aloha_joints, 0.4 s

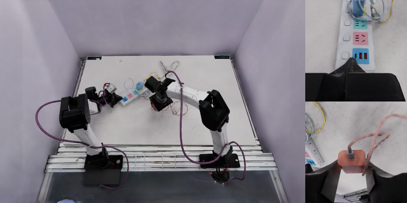R joints 47 117 94 -56 10 103, 301 25 83, 26 3 -96, -81 -54 -23, 43. L joints 12 106 38 33 58 29, 386 246 49, 59 -75 -30, -78 -63 3, 0. Camera -182 25 946, 51 2 -86, -1 -100 -2
[0.211, 1.848, 0.657, 0.570, 1.018, 0.513, 0.00, 0.818, 2.035, 1.633, -0.969, 0.169, 1.803, 0.52]

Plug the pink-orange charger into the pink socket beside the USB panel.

[0.218, 1.905, 0.649, 0.572, 1.009, 0.543, 0.00, 0.960, 1.971, 1.570, -0.570, 0.472, 1.220, 0.00]
